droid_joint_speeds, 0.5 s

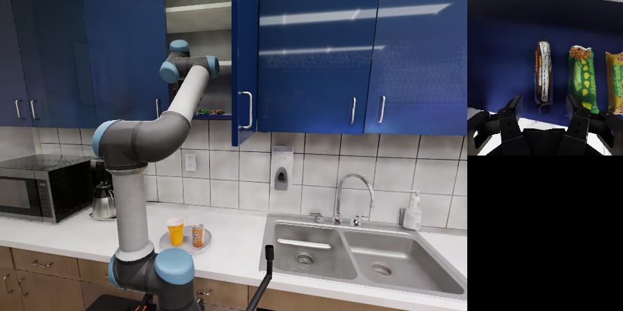R joints -181 -90 51 -89 -82 -10, 537 150 698, 60 12 -79, 19 -98 0, 56. Camera -582 -308 681, 96 20 -20, 21 -98 0

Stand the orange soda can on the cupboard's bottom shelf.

[-0.33, -0.60, 1.00, -0.28, 0.38, -0.52, 0.34]
